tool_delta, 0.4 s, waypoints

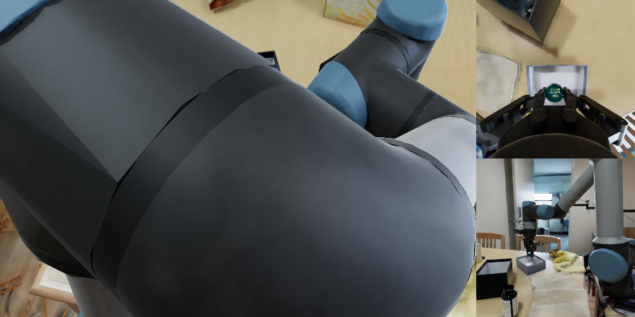R 202 698 444, 0 100 1, 79 0 62, 37. Camera 796, 1 86 51, 100 -1 0

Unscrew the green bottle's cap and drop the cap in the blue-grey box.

R495506510500500500463
